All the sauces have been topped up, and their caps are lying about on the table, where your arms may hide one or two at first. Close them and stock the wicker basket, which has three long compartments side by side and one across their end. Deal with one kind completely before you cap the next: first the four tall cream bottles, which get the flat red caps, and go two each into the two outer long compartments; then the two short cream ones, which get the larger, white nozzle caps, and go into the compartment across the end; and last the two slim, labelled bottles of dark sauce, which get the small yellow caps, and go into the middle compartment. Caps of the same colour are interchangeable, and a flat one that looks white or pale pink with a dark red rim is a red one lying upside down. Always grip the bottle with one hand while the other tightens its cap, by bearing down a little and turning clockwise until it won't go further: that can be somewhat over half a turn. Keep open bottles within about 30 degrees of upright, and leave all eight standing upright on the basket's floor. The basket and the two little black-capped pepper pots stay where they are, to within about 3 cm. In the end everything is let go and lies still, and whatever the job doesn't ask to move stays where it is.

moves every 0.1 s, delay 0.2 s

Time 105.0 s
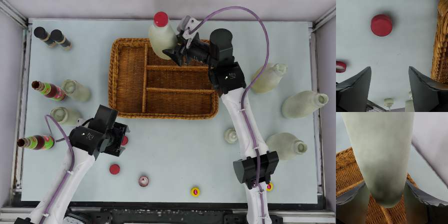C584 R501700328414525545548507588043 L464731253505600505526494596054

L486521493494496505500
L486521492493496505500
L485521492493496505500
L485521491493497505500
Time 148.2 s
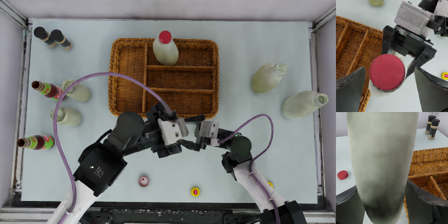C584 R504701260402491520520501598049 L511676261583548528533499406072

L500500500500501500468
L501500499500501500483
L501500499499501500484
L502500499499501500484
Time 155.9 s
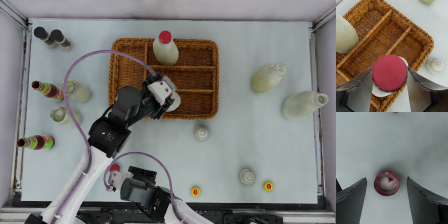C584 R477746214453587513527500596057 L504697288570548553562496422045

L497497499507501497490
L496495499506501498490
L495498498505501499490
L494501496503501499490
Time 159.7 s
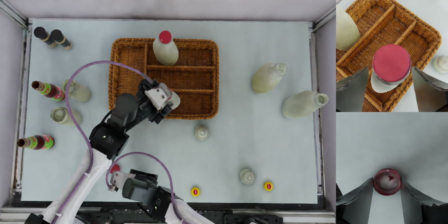C584 R478747214454588513527500596037 L501702287570545556563499422064

L506495501501502498500
R499493499499500500490 L501493496500503499500
R498487498498500501490 L497490490498503499500
R495480498496501505490 L489478486
R492472499494502510490 L482465482500502499500
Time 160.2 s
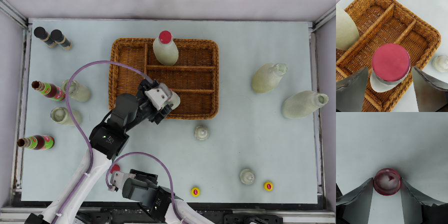C584 R478747214454588513527500596037 L501702286570546554562498422064

R493468501490504516490 L481453483504502497500
R495463505488507521490 L484447485507502496500
R499462510487509525490 L491455489509504495506
R497462512487510527490 L496467492508505495506
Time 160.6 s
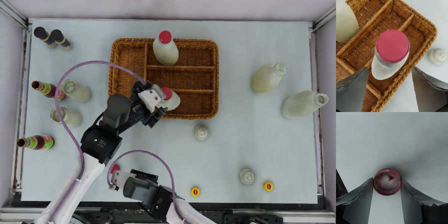C584 R479745213450586508530509595037 L496695283570546554563497422064

R495462512486509529490 L497476494510508494505
R494461512487509530490 L497480495512509493500
R494459513487509530490 L490488493515510491500
R495457513487508531490 L484492492517511490500
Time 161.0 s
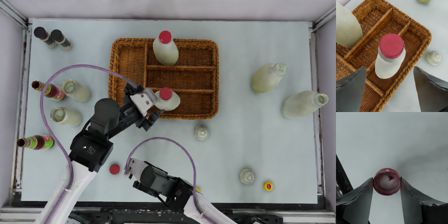C584 R483741217436577504539528588037 L493691282574540554560498420069

R495454514488508531490 L480497491518511490500
R498454514488508531490 L480496491518511490500
R500453515488507531490 L486492489519510491500
R502451515489507531490 L492489486519510491500
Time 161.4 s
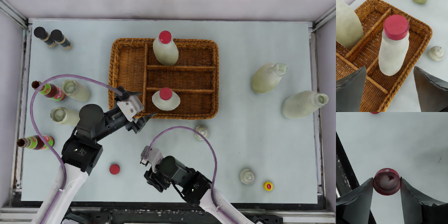C584 R487736220422563503543549576037 L486696280580531552555500416069

R504450516489507531490 L496487481520510491500
R507448515490506530490 L497487478520510492500
R509446515490506530490 L498489473520510492500
R512445515491506530490 L499489469520510492500
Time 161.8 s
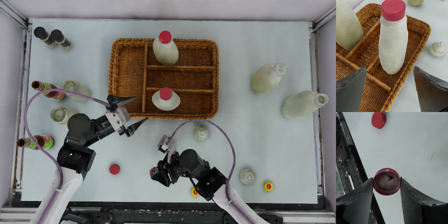C584 R491731225411545506539569561037 L482699275585519549550505413069

R514446514491505529490 L502493463519510492500
R515447513492505528490 L503496458518509492500
R511451509496502523490 L504494466515507493500
R514454509495503522490 L507495465513507493500
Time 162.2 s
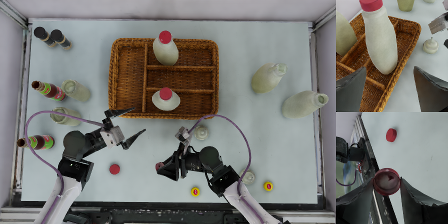C584 R496723230404527512529584545037 L481703265589509545543513411069

R518457510494503521490 L510495463513507493500
R516465508496503517490 L509496469510506494500
R517469509496503515490 L513496468509506494500
R516473507496502513490 L515492470509505494500
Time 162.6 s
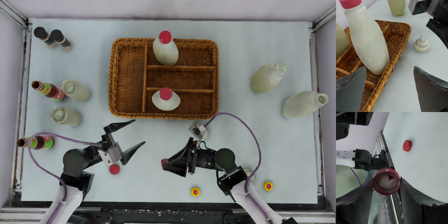C584 R501714235402512518517592534037 L481706255591501541540519410069

R516478507497502511490 L520496466509505493500
R515482508498503509490 L523495465509504493500
R508485503501501507490 L523494471508503493500
R504488500502499505490 L520495478505502494500
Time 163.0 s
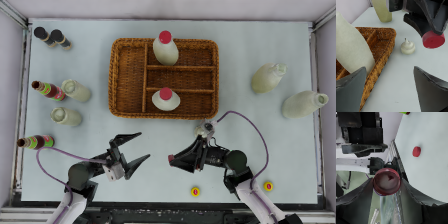C584 R506710237402504522510596526037 L487707245594495533533524409069

R502490499504499504490 L516498484503500495500
R502491499504499503490 L513500487501499496500
R502492500504500502490 L511501489500499497500
R502493500504500502490 L509502491
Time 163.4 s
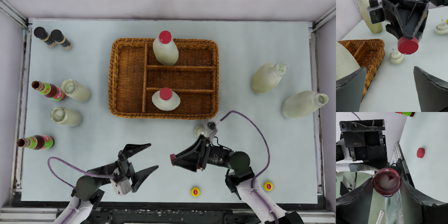C584 R506709237402502522508597525037 L493707238596490528529528409069

R502493501504500502490 L507502493499499498500
R501495500504500501490 L506504494
R501496500 L505504494499500499500
L505504493
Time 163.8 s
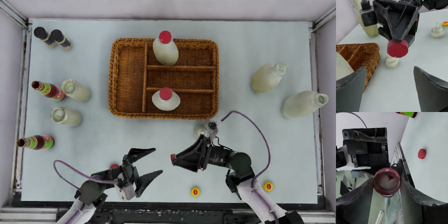C584 R507708237402500522506596528037 L496707235596489526528528408069

L505503493
L504502495
L502502498
L500502500
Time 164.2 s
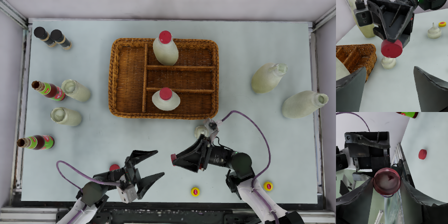C584 R507708237402500522506596528037 L497707233596489524527528408069

L500502500
L500502499
L500502499
R500502500 L500502499
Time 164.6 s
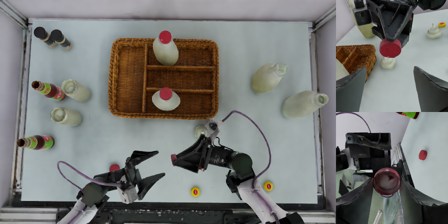C584 R507707237402499522506595530037 L497707233596488525527528408069

R499502500
hold
hold
hold
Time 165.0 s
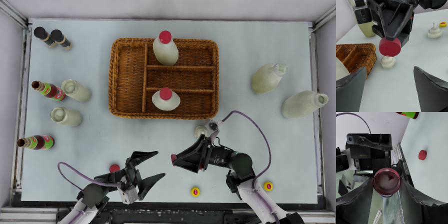C584 R507707237402500522506595529037 L497708233596488527529528408069

hold
L506499501
L512499503499500500500
L518497504
L520493508
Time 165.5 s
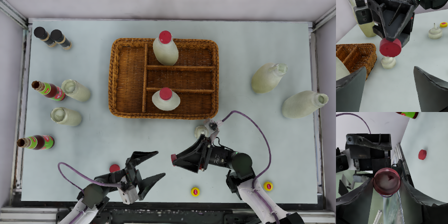C584 R507707237402500522506595529037 L498709232596489526528527408069

L519488511
L514490511
L511494510
L511495509
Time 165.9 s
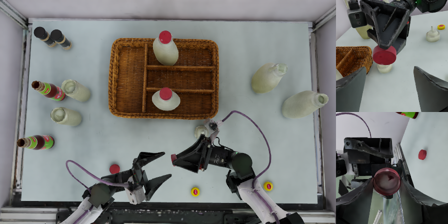C584 R507707237402500522506595529037 L503708233596488526528526408069

L512495509
L510494508
L510493508
L510493508502500500500
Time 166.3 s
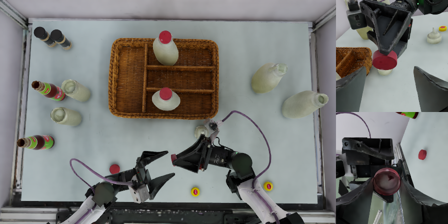C584 R507707237402500522506595529037 L506708233596489526528525408069

L510492507
L508494507
L505494506
L505494506
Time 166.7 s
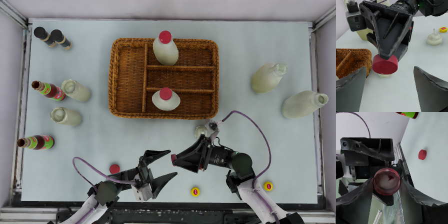C584 R507707237402500522506595529037 L507708234596489526528525407069

L505493506
L505493506
L504495505
L502498502
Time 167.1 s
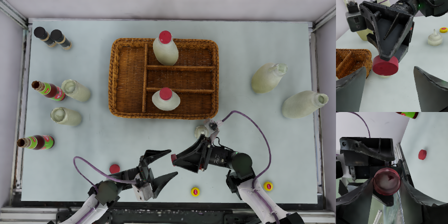C584 R507707237402500522506595529037 L508707235596488526529526408069

L500501501
hold
hold
hold
